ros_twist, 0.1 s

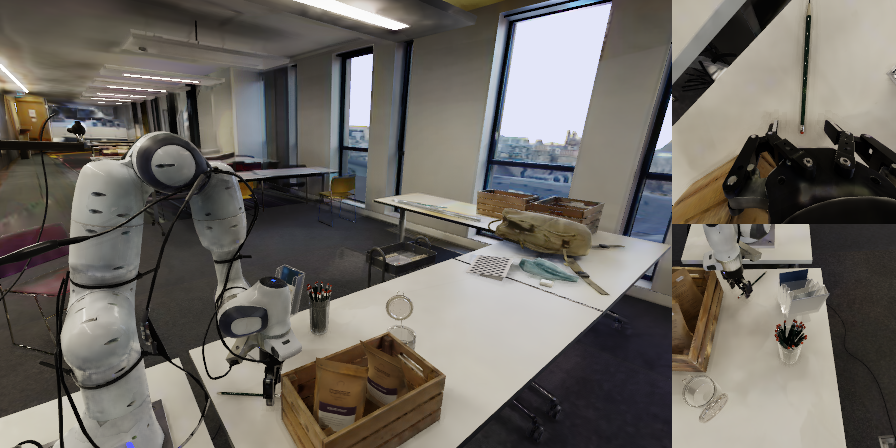R 345 -15 18, -1 2 -100, 62 79 1, 79. Camera 35 -720 720, 57 78 -27, 81 -58 2

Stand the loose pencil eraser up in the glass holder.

twist: {linear: {x: 0.000, y: 0.000, z: 0.000}, angular: {x: 0.00, y: 0.00, z: 0.00}}
gripper: {position: 0.078}
